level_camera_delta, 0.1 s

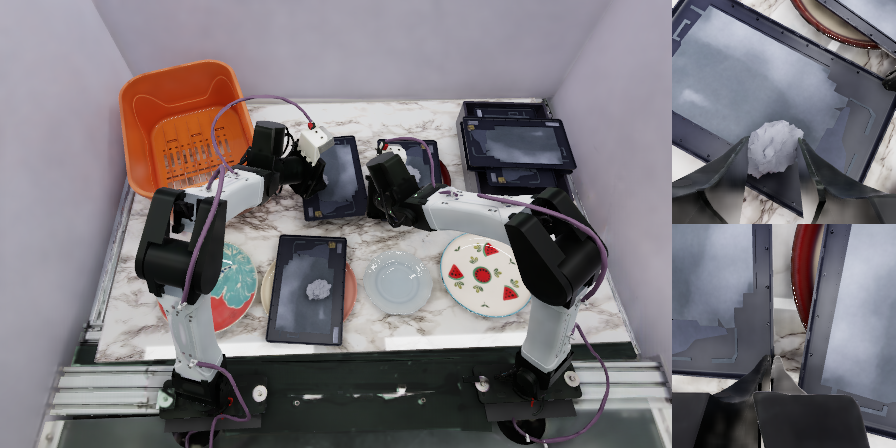R 85 804 504, -24 71 66, 97 21 13, 3. L -38 774 560, 69 52 50, 60 -4 -80, 37. Camera 851, 0 87 49, 100 0 0

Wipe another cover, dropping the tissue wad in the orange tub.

R500500500500500500497 L549485539502499502494
